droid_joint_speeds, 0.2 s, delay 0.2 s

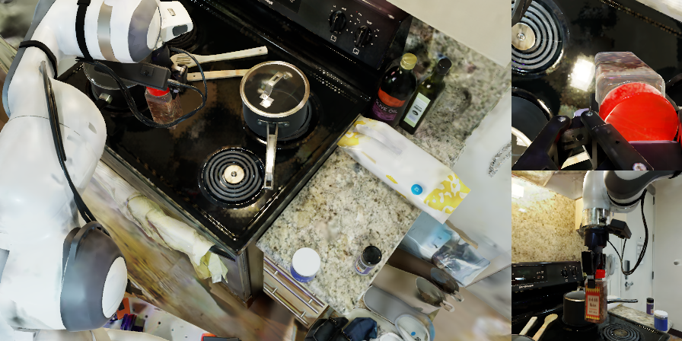R joints 17 -1 0 -105 2 103 12, 527 171 226, -2 3 -100, -11 99 3, 58. Camera 77 -267 1003, 40 19 -89, 40 -92 -1

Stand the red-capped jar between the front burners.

[0.08, 0.05, 0.09, -0.09, -0.01, 0.14, 0.16, 0.79]
